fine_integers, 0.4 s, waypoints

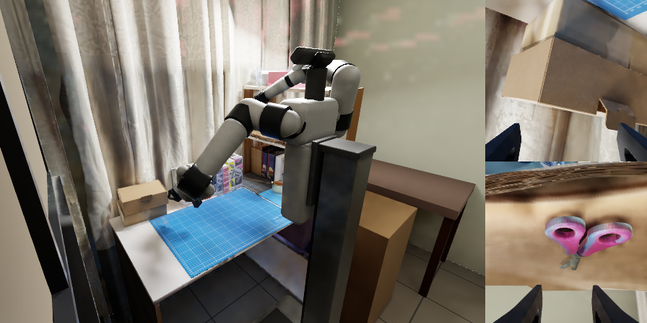R 470 -353 402, -9 -63 -77, 99 -13 -2, 31. L 516 260 160, 79 24 -57, -42 88 -21, 61. Camera -440 664 679, 71 -62 -34, -66 -76 0
46988,-35313,40184,19541,17273,-7145,3075,51624,25978,16007,-5896,20926,234,6085

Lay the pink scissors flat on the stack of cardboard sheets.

47250,-35607,41051,19583,16851,-7112,3198,51633,25990,16014,-5894,20922,239,6084
